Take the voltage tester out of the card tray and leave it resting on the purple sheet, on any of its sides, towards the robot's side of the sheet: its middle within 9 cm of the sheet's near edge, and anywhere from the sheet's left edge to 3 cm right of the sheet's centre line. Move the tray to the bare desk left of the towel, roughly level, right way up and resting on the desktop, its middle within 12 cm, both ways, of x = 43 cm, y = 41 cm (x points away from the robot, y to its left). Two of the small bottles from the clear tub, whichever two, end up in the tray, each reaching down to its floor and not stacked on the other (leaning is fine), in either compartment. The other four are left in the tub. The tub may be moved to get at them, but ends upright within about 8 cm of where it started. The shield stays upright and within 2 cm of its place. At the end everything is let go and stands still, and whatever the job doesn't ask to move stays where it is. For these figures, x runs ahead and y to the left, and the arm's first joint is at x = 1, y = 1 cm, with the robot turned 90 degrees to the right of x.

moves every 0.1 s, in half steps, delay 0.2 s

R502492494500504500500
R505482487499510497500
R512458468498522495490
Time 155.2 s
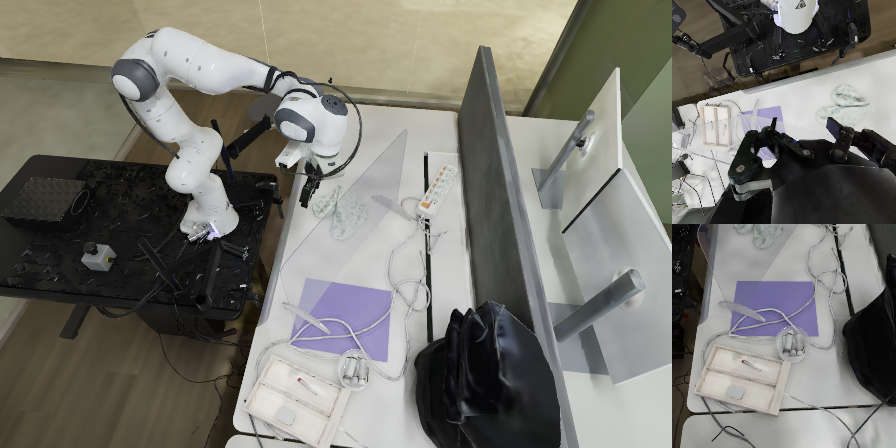C554 R478726438477597498534510593088e381634474

R516434451498534495490
R521410427496550492480
R527394412497562490489
R531408394497572490478
R535424383499576491487
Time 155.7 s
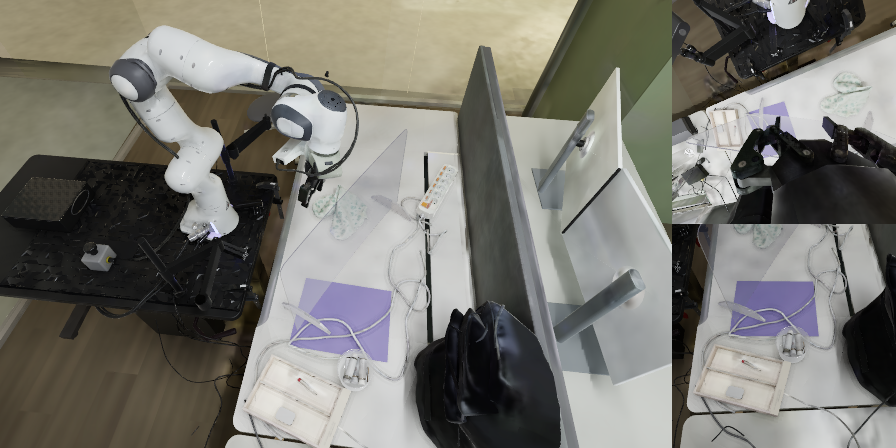C554 R481713427484599499557510582067e383634472

R538464369499580491477
R540496359501580492486
R545532352501576492481
R551558348499574491487
R550580354497566490489
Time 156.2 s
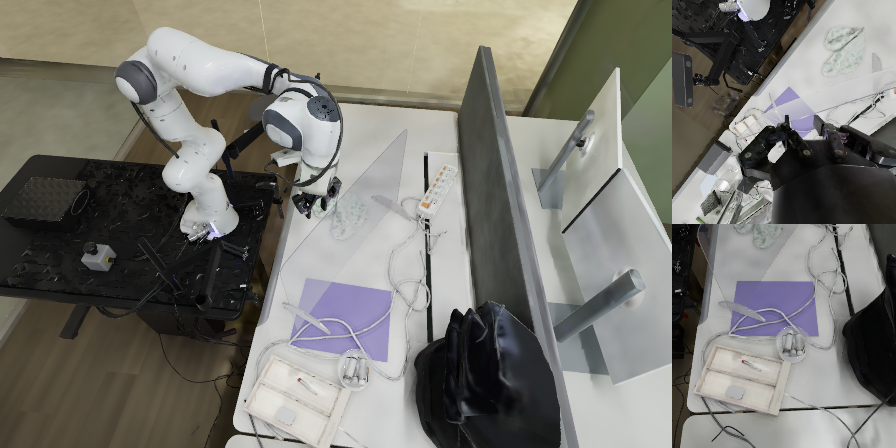C554 R485708404492600503587506549043e391635468

R552594361497558490494
R550608372498548493500
R550616378498542493500
R549624382498538493500
R549628382498536495500
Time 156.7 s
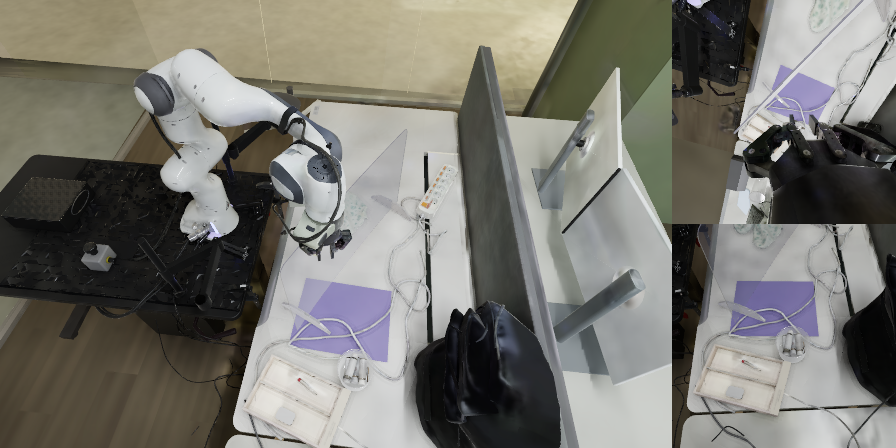C554 R493728377499600502599501514032e407639456

R549628382500534496500
R549628380498534495500
R550628378498532495500
R548630377498532495500
R548630379498532495500
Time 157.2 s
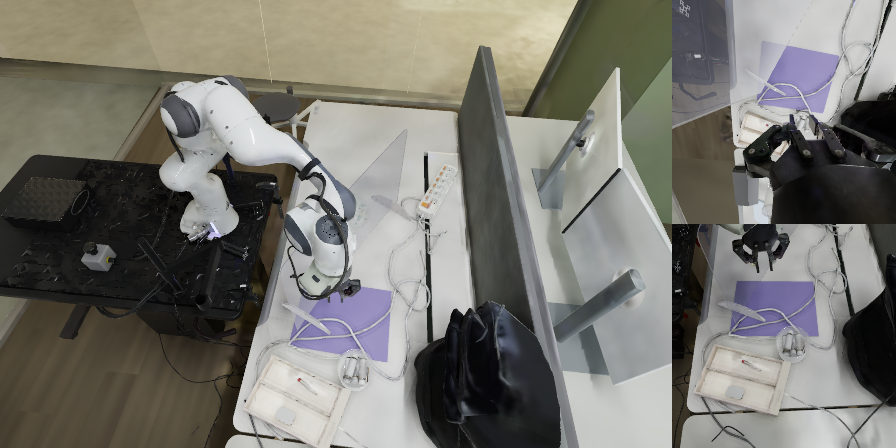C554 R499751359502600501600498496032e422649445

R548630379498532493500
R545624391498528495500
R543618403498524495500
R538600427500518496500
R534584444500514496500
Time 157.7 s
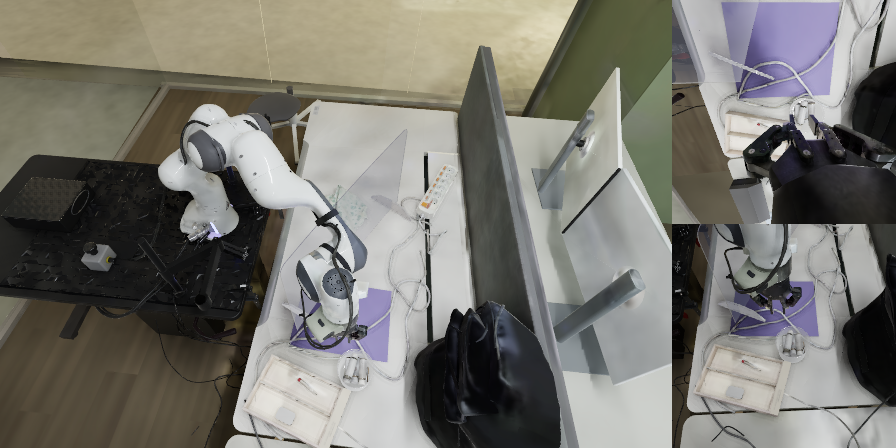C554 R504775340504600499598495479032e434665432

R528556466500510496500
R523536479500508496500
R518516487500506496500
R514504492501504496500
R511498493501504496500
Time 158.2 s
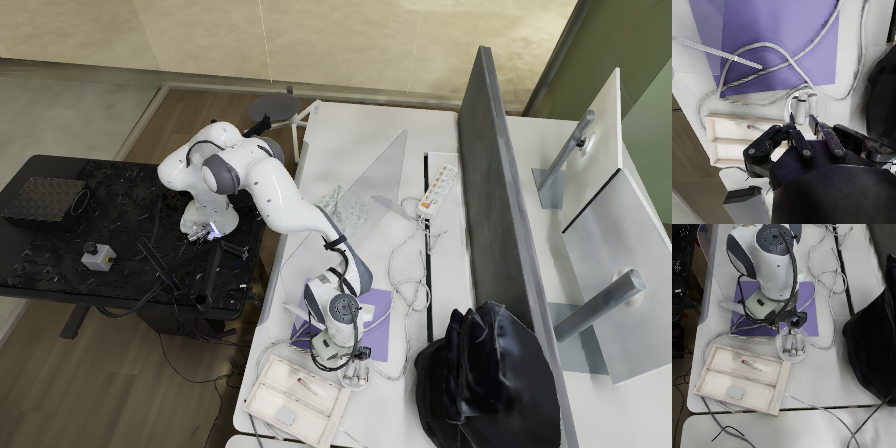C554 R507787334504600498596495474032e439676426

R510498495501504496500
R508500496
R507502498
R505502498
R503502497
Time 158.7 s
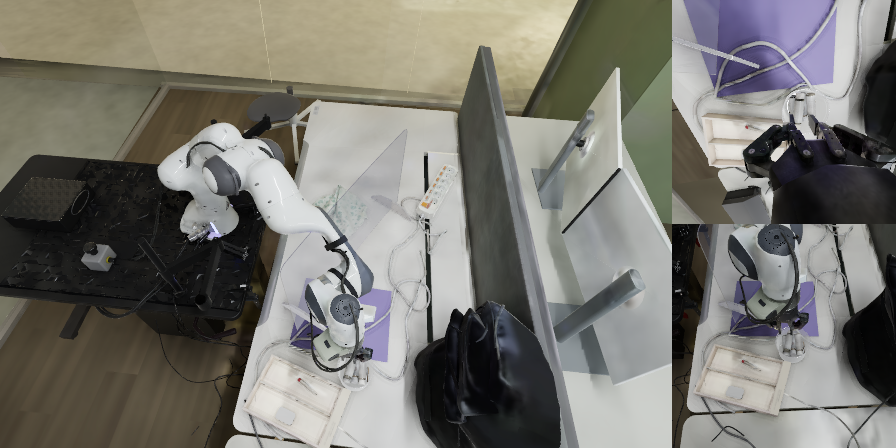C554 R508787333505600497596494473032e439677425

hold
hold
hold
hold
hold
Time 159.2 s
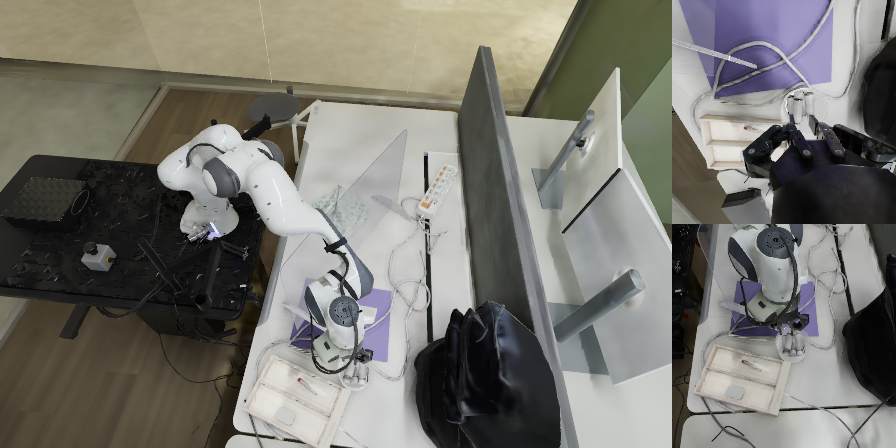C554 R509787333506600498596493472032e439678425

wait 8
R499508502
R500518500500502500500
R503538499500506500500
R506556496500508500500
R507564492500508500500
R511564487499506497500
R512556485495504496500
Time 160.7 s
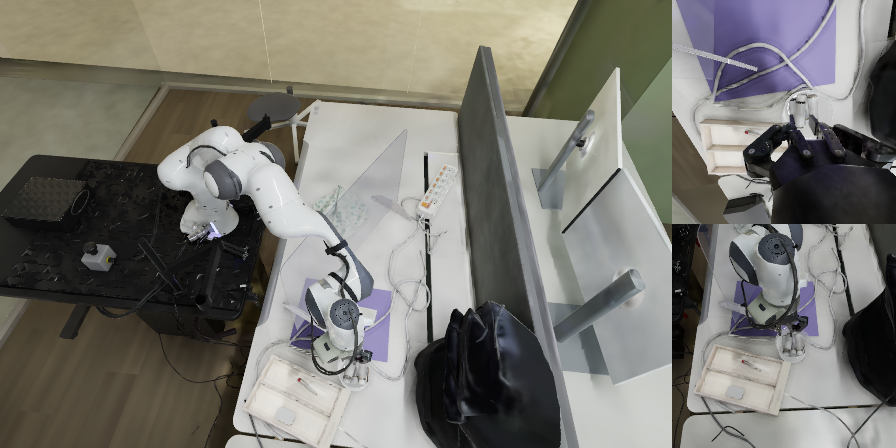C554 R508794334505600500595496469032e440681424

R513548483495502496500
R512534485495502496500
R512522485495502496500
R509512486495502496500
R507510488
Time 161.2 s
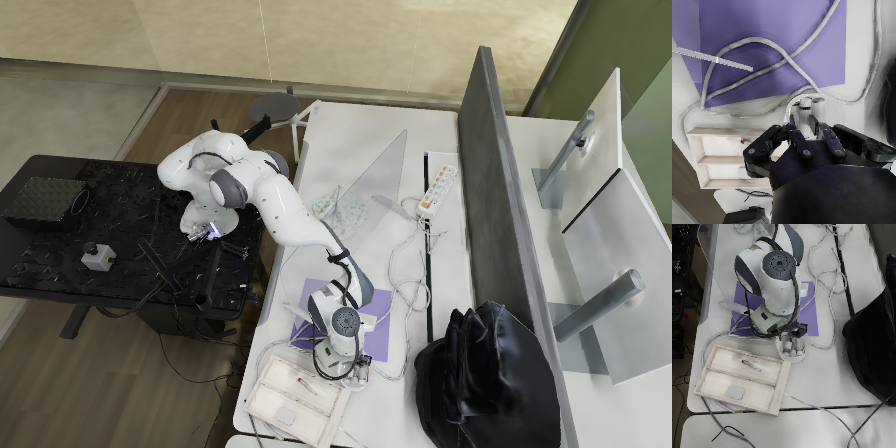C554 R509801334505600500595496468032e442685422

R506508489495500496467
R504506489495500496467
R504508489497500497470
R501508492497500497479
R501508492496500499480
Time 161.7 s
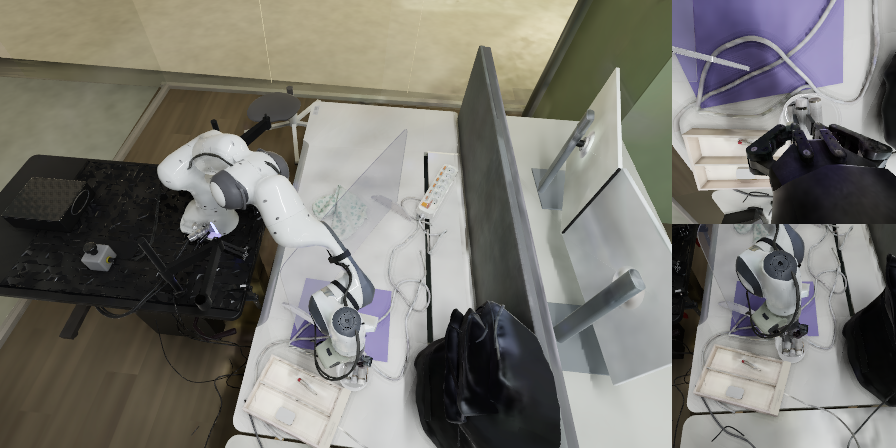C554 R509801333505600499595495468019e442686422

R500508494498500499480
R499508497498500499481
R498508499
R498508499
R498508499
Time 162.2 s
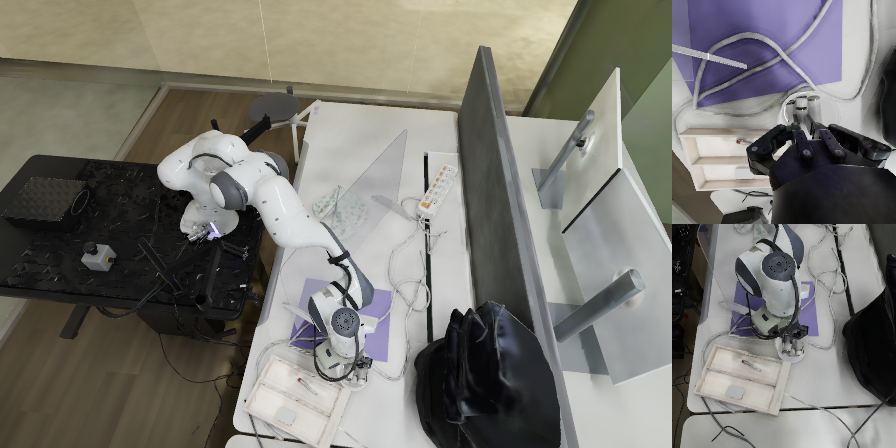C554 R509801332507600498594493467019e441685421

R497506501
R497506501
R497502501
R497496501
R493476495
R490456492
R479434477499488502490
R468416467497476501490
R452416452497450503490
R437424446497430507490
R427440438496414509490
R426452436496404509490
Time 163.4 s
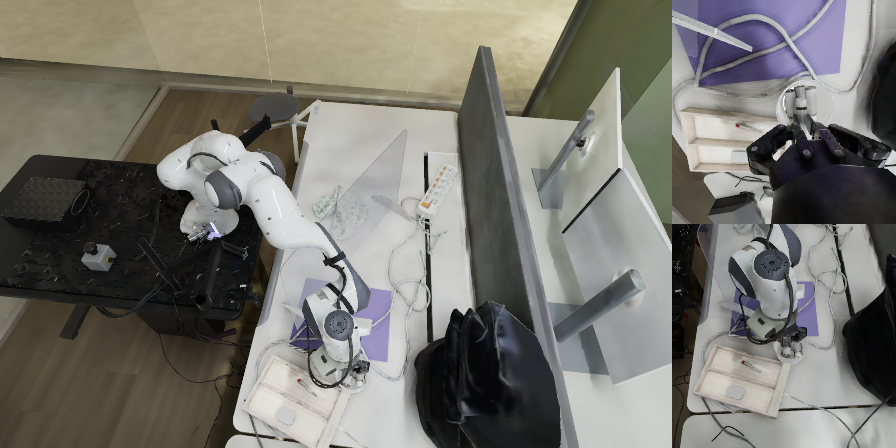C554 R503793322507600496599492490019e437684418

R430460435495398509490
R435462435495396509490
R437472434495396509490
R440482433495398509490
R444514432495402509490
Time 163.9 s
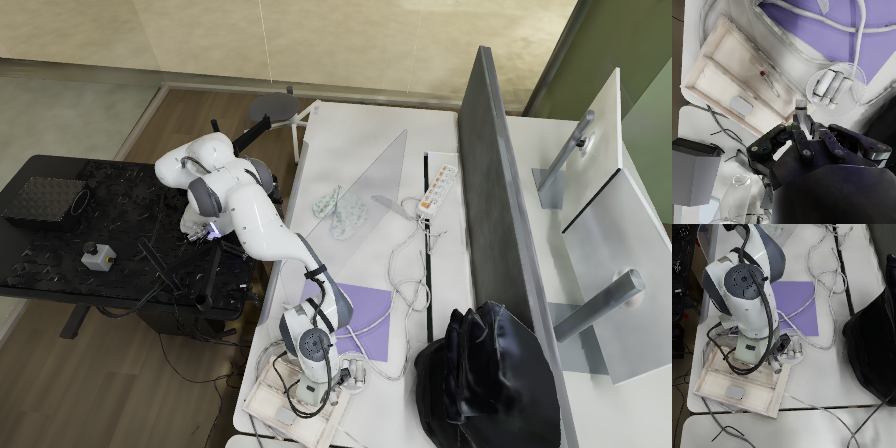C554 R491788310507600495590496544019e430685412

R448544434493408508490
R456580441495420509490
R464604448495430507490
R479604458494448504490
R492596465494462504490
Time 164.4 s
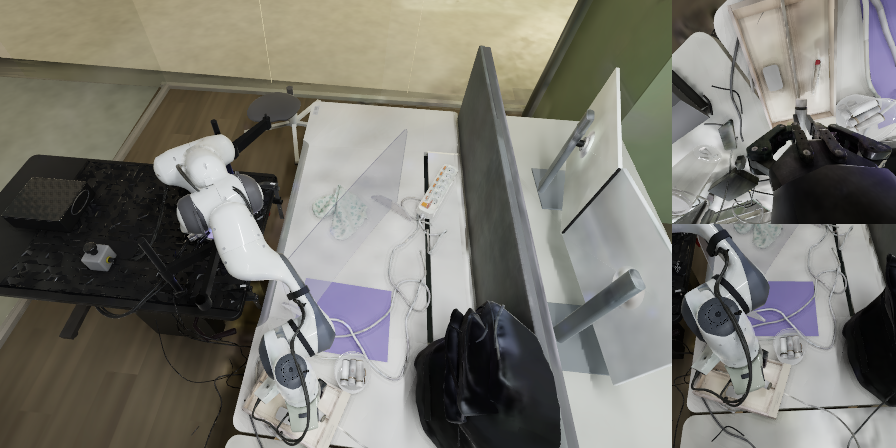C554 R479798299507600496555500584019e424693404

R504568474494476504490
R510542478495484502490
R500500500500500500483
R500500500500500500484
R498506506502500501492
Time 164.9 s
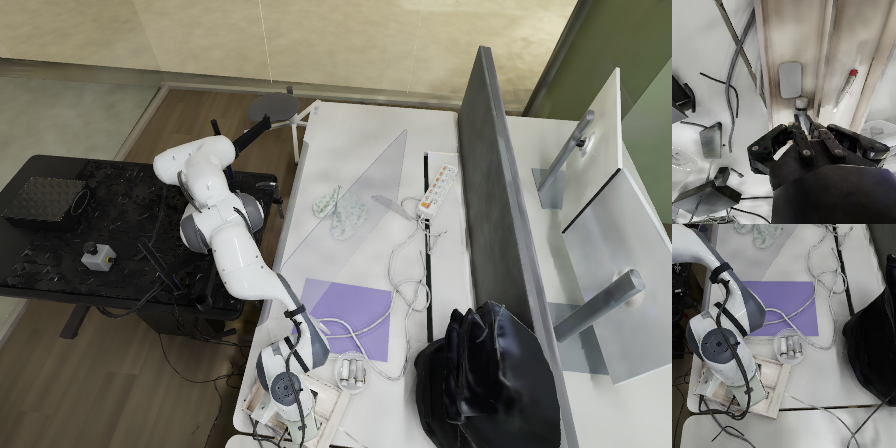C554 R477810296507600496544501590008e422705401

R499506508
R499506508
R499506508
R499506508
R499500508
R499492508
R503468514501506503514
R507444520504512501510
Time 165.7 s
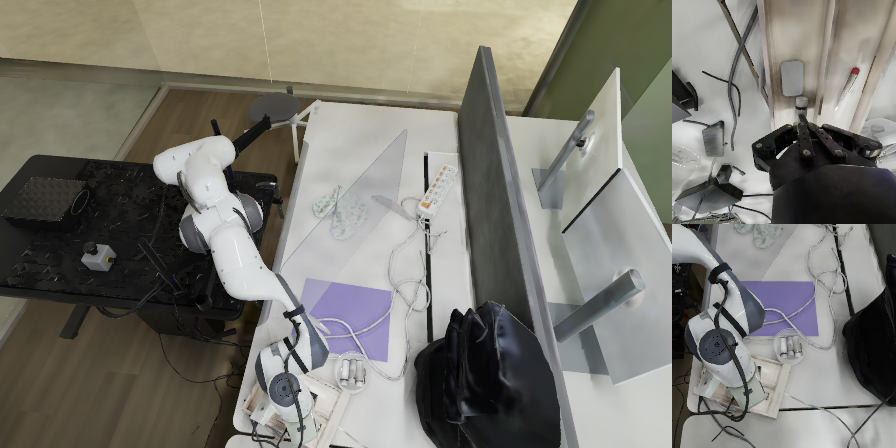C554 R477810295508600496545500589000e422704401

R519414539504530500518
R529388558506546500509
R539386583510564502513
R541396601512578502506
R537426612515586501505
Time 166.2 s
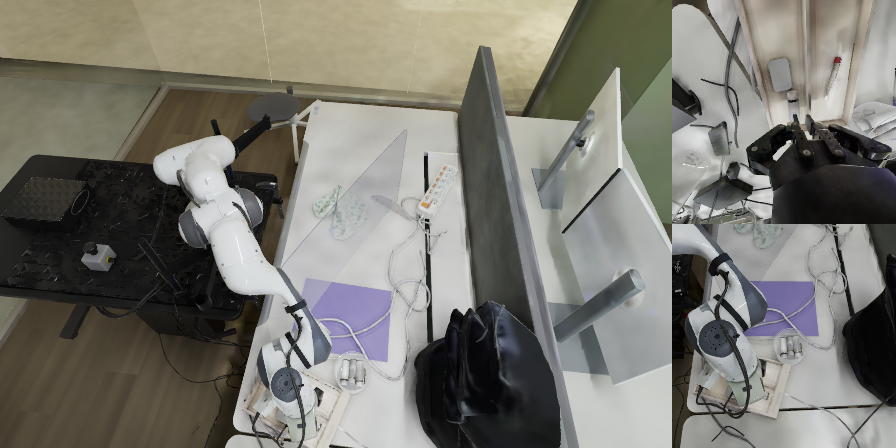C554 R484799300510599496566496575023e424696404

R533454617515592501500
R529472616513594500500
R529480609512596502500
R526482602510590502500
R524478590508584501500
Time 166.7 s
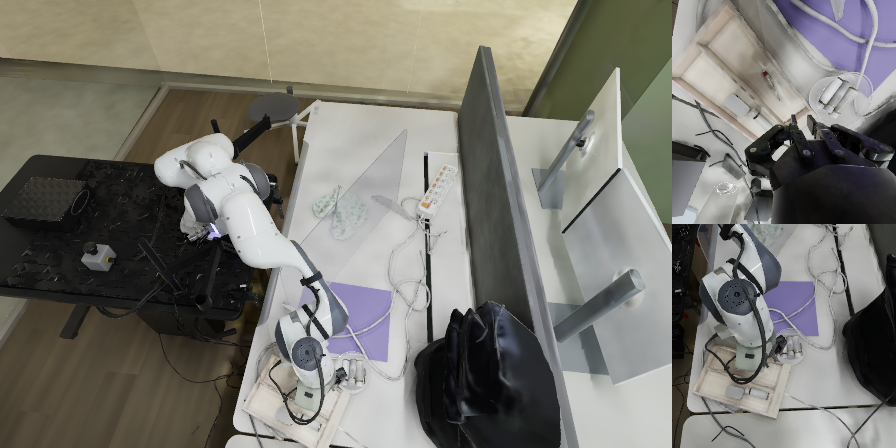C554 R494795317510599500594490532025e430684412

R513474569504564500500
R504472553502548501500
R492470533502530501500
R487470518500518500500
R487470512500510500500
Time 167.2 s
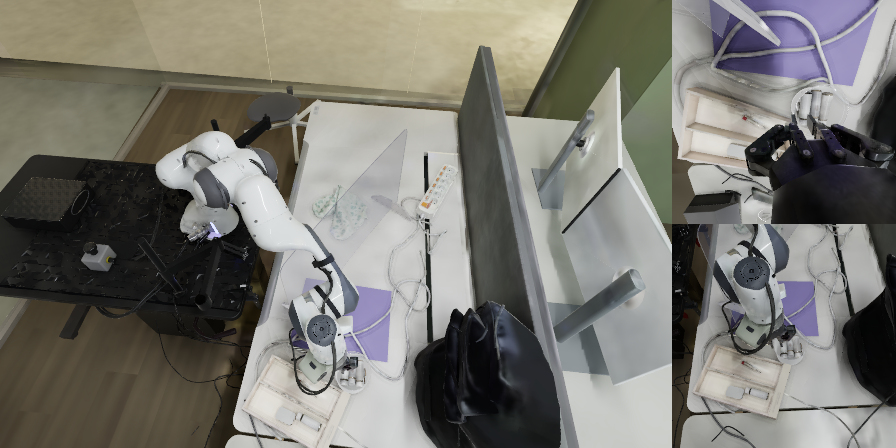C554 R499796329510599501599490493025e434679419

R488470508
R492472510
R493472508
R495474509
R497482507
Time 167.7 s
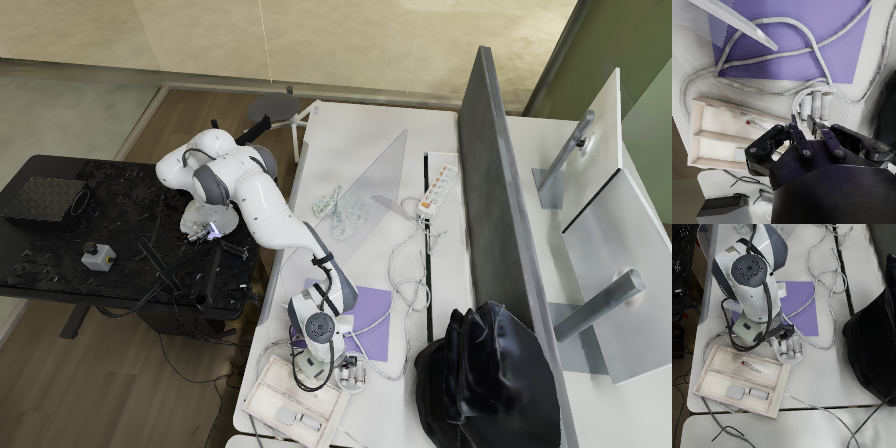C554 R498794329511599500599490489025e434677420

R498492506
hold
R500504500
R501506498
R501504496
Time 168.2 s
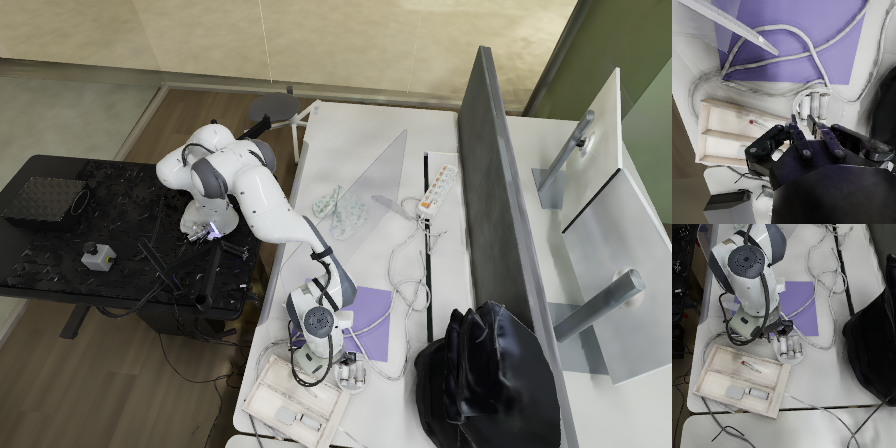C554 R498792331510599500599490489025e434674422

R502502494
R504502495
R504502495
R504502495
R504502495
R503502497
R503502497
R503502497
R503502497
R503502497
R503502497
R501502496
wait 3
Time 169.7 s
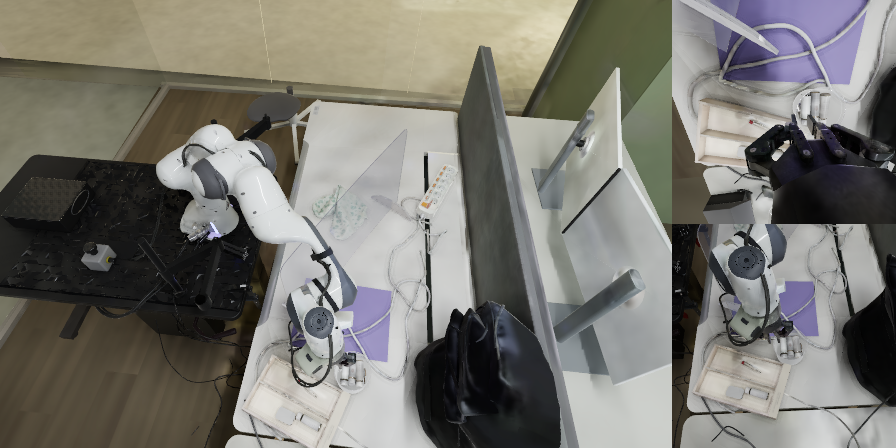C554 R498792330510599500599490489025e434675421

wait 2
R497506501
R496514500498498499500
R494530500
R492546499
R492550499
R493550502
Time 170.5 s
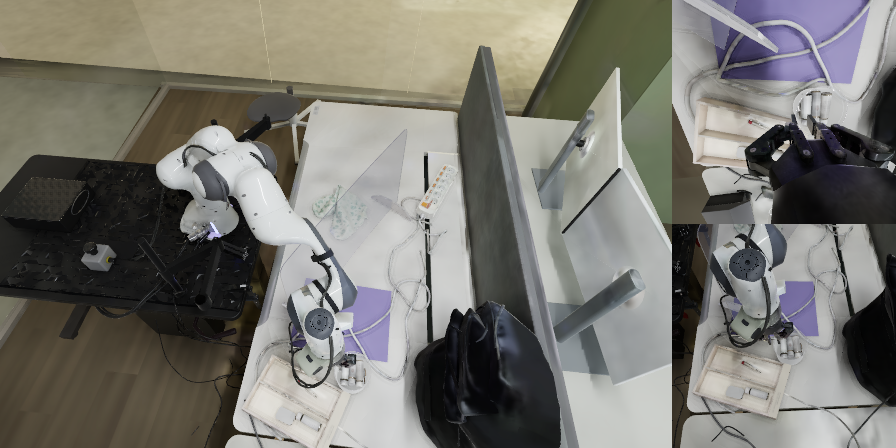C554 R497796330510600499599490488025e435677421

R497536501
R500522500
R502508501
R504500500
R504498500
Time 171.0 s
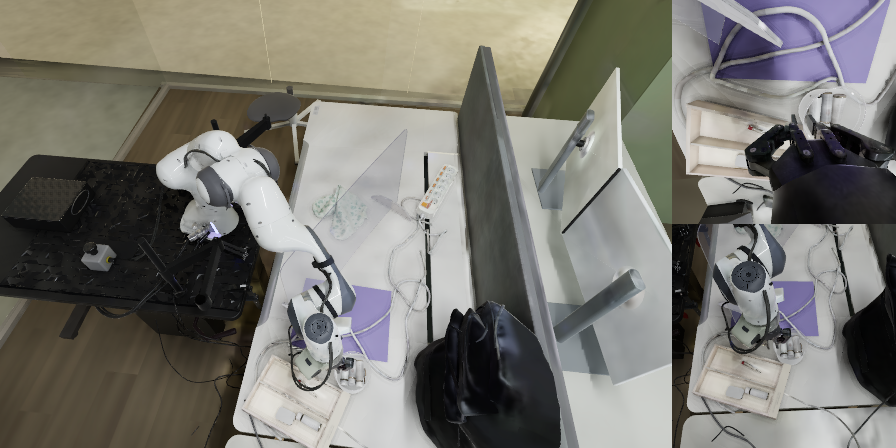C554 R496803330509600499599491488025e436680420

R504498501
R504498501499496497474
R504498501499498497474
R501498503501498498476
R499500504501500498486
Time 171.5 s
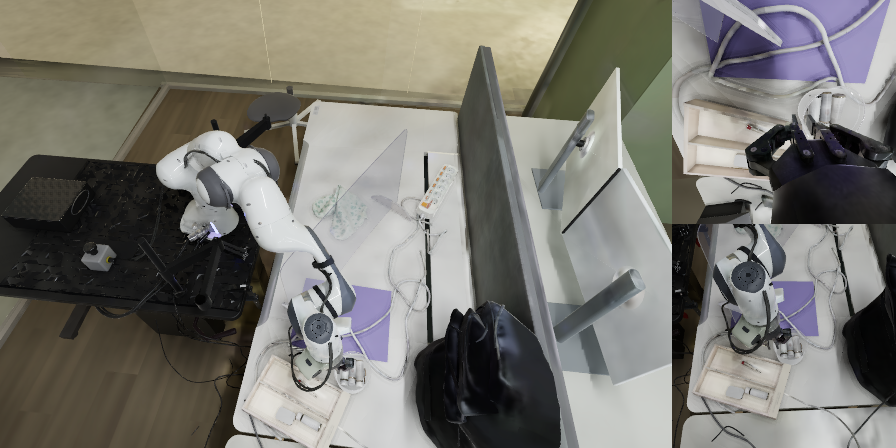C554 R497802329510599498599490489014e436680419

R499498504500500500495
R497498503500500500495
R496498505500500500495
R496498505
R496498505
R496498505
R496498505
R497498503
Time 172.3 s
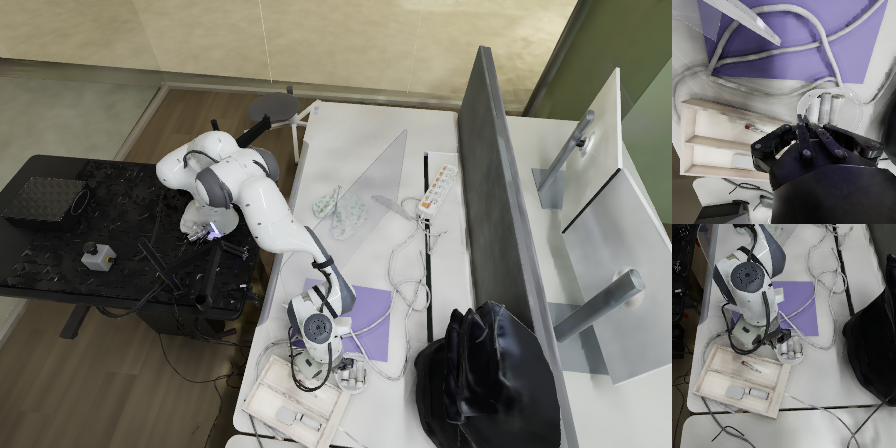C554 R497802329511599498599489490004e435680419

R497498503
R497498503
hold
hold
hold
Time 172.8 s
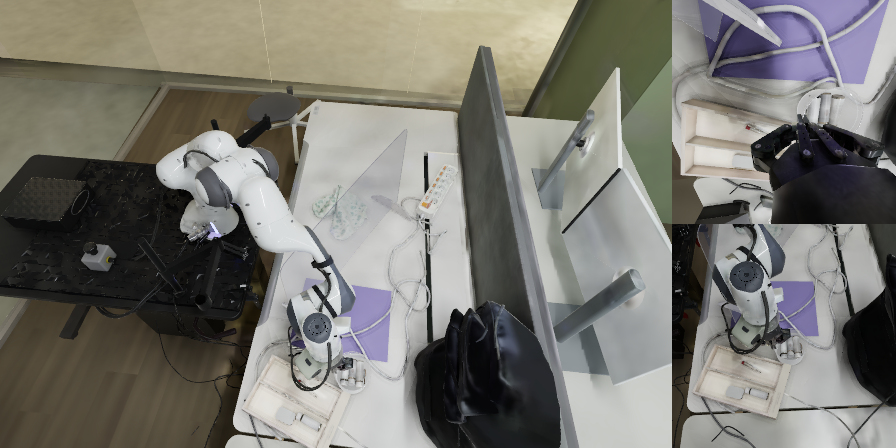C554 R497802330511599498599489490004e435679419

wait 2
R500494500
R500490500
R502472501
R502454501
R499432497
R495416496
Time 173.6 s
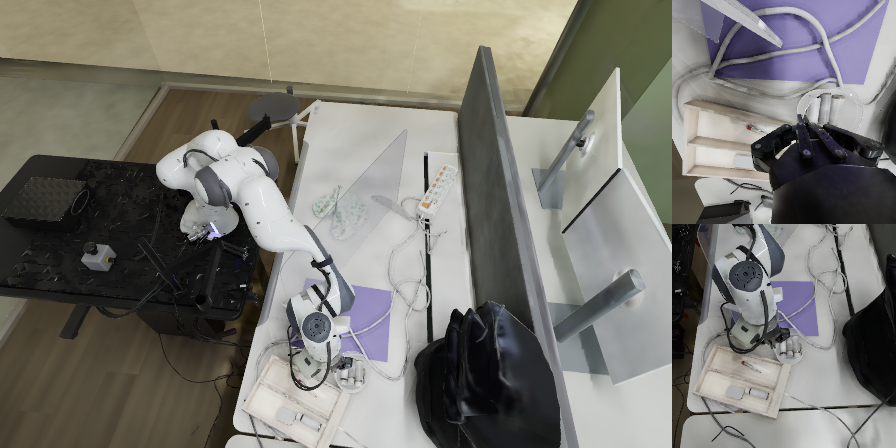C554 R497801330511599498599489490004e435678420

R478416483501492503495
R462422471500488504495
R437444446500480504495
R420464427500474504495
R408480410500468504495
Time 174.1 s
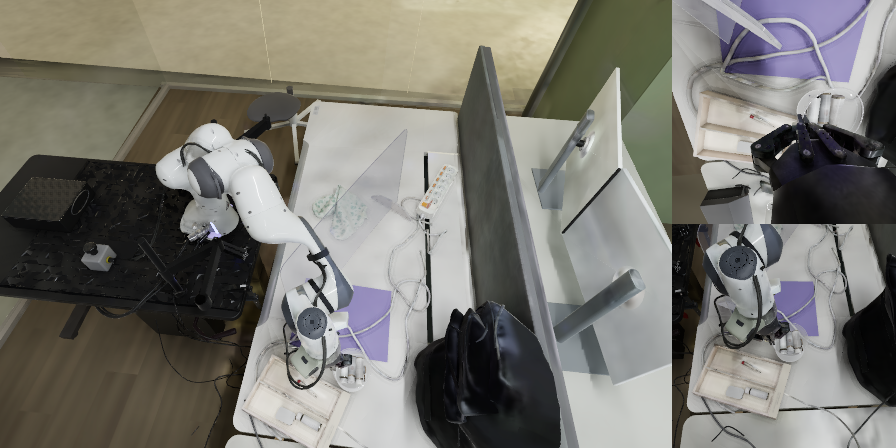C554 R494788327513599499599487494004e431673420

R406490397500464504496
R409498389501460503495
R415506385499460502495
R420512382499460502496
R424516384499462504496
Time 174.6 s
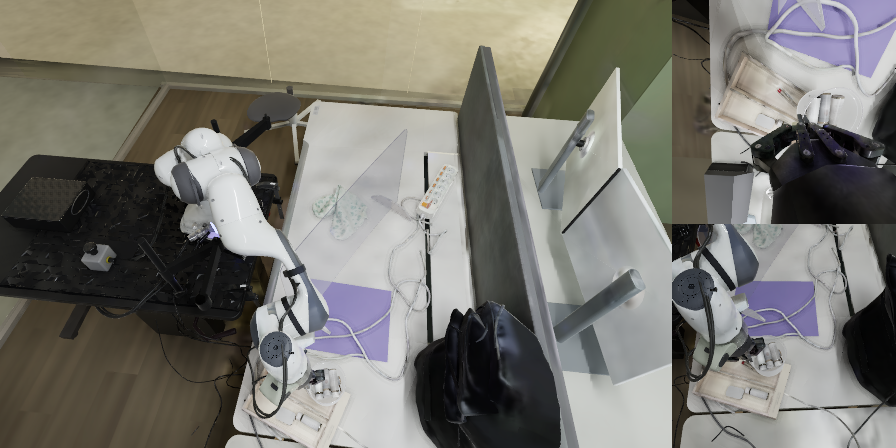C554 R473785311512599502598488516004e423675413

R437524395499468504495
R448530406499474504496
R470538427499482502496
R485542443499488504496
R500538461499494504496
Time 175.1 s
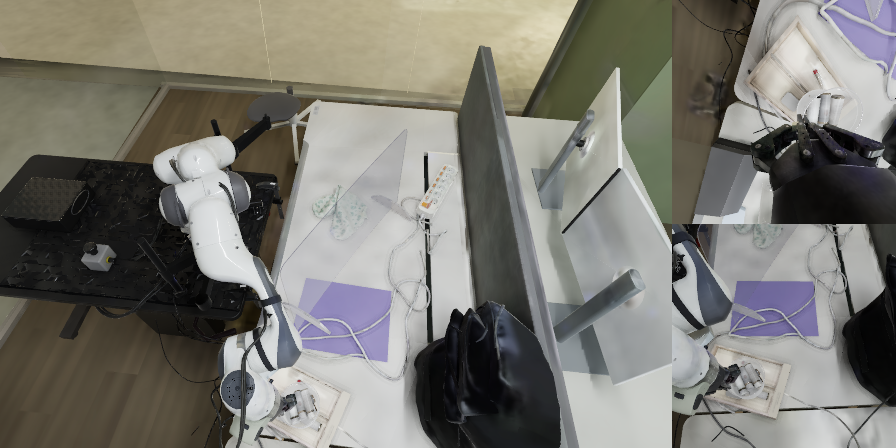C554 R457789295512599504593488534004e416686403

R507532475
R511522483
R510514485
R507506486
R506504485
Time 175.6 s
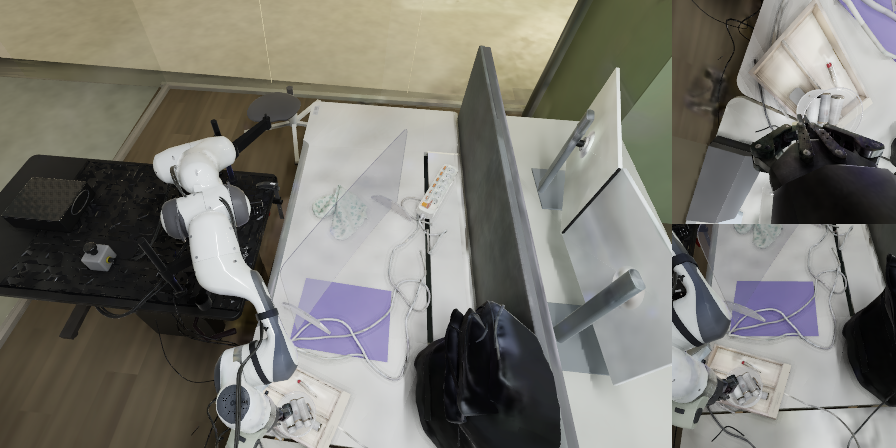C554 R457794293512599504593488535004e415693400

R505502487
R504504489
R502504488
R504502489
R502502488
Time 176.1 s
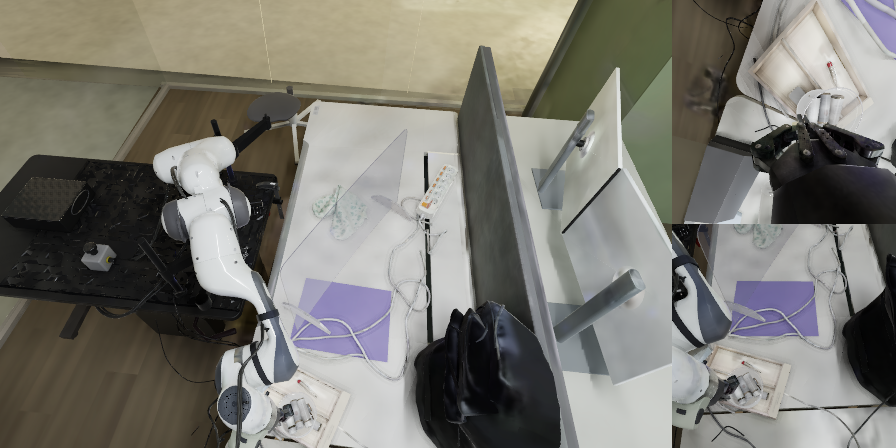C554 R457794292511599505592488536004e415695400

R502502488
R502502490
R502502490
R500502494
R500502496
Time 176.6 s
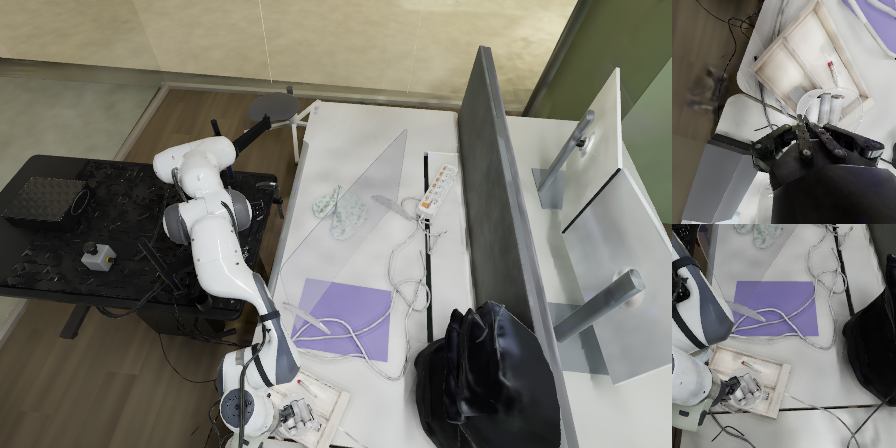C554 R457794291510599505592489537004e415697399

hold
hold
hold
R501502498498500499525
R501500498498500499525
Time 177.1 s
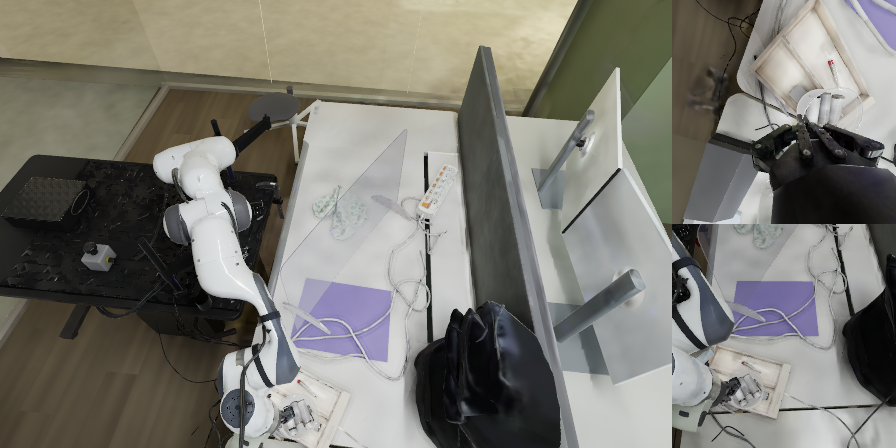C554 R457794291510599504593489536004e415697399

R501500498500500500524
R499496504502500501515
R502478505502498501506
R502462505
R506444507
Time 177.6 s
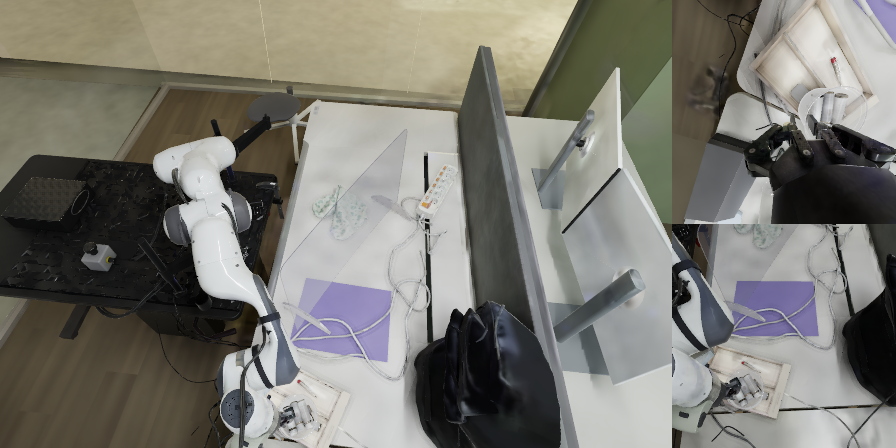C554 R457795290510599503593490536029e415697399

R506432513
R520434527502498505500
R534444541503496510500
R554462556503494516500
R565478567501492520500
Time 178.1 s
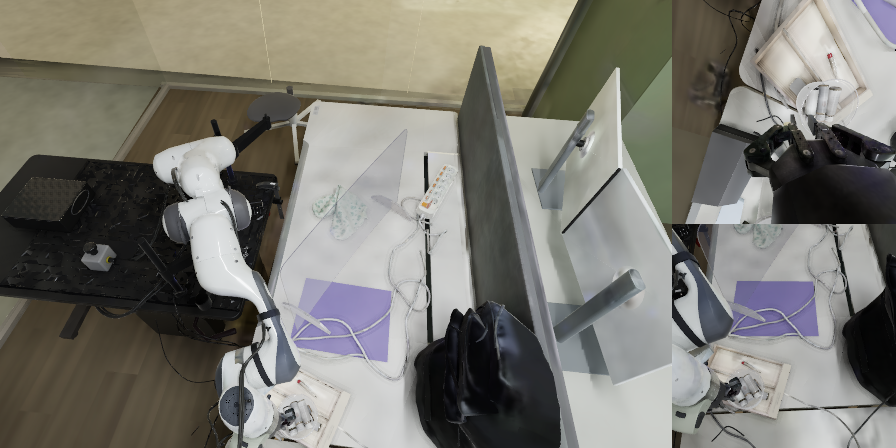C554 R460788288510600500593491537029e417696400

R553486565502494518500
R533488555503494516500
R507484539502498511500
R488482526504500508500
R482480521504500506500
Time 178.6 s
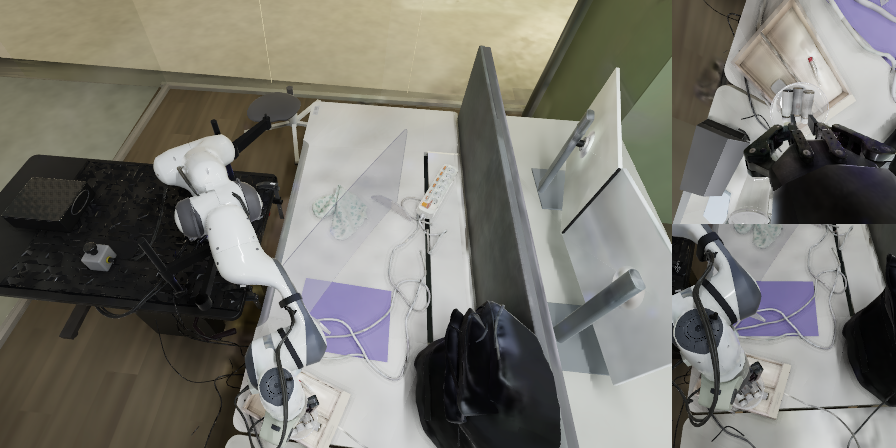C554 R472788295502600498591499541029e423694403

R482480519505500504500
R486482520505500504500
R489482524505500504500
R489484524505500504500
R492488522505498504500
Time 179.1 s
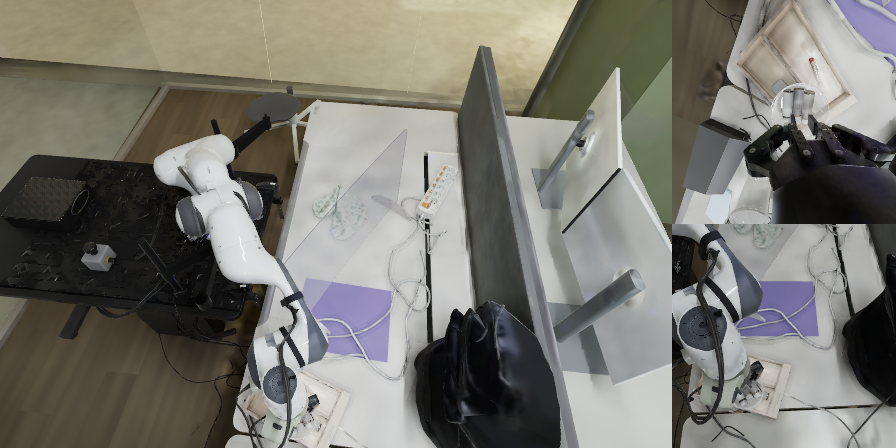C554 R471787295501600498592500540029e423693404

R496494516
R498500510
R499504502
R501506498
R501504496
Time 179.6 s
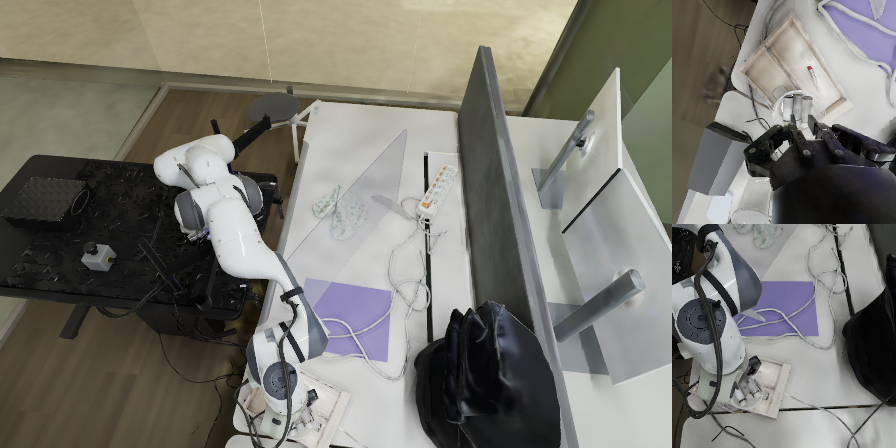C554 R470785298499600500591501540029e423690405

R502502494
R502502494
R502502494
R502502494
R504502495
R504502495
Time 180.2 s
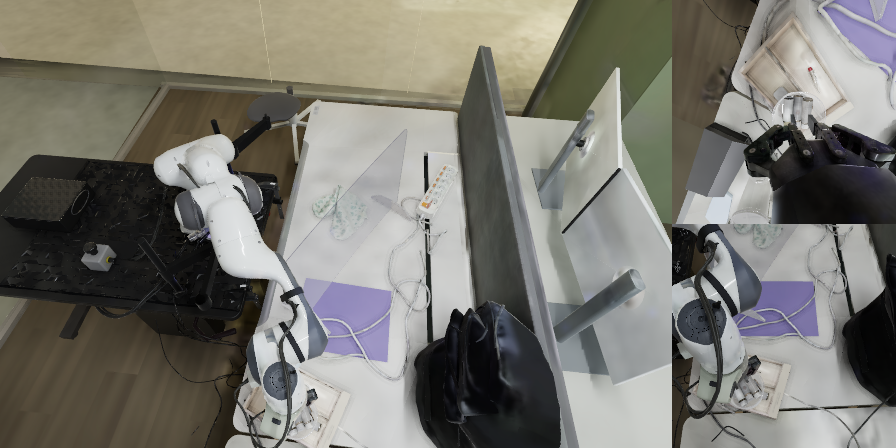C554 R469785298499600500591501541029e423690405

R504502495
R504502495
R504502495
R504502495
R504502495
R502502494
R501502496
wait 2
